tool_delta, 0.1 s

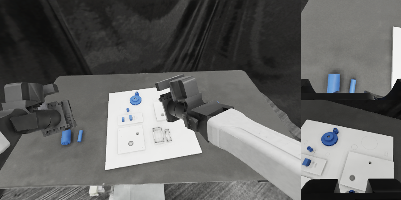R 62 449 272, -29 70 66, 91 0 41, 10. L -325 448 215, -18 81 55, 94 -1 33, 49. Camera 544, -2 79 61, 100 2 0

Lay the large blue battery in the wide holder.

R501463492507500493490 L492479491498501504501
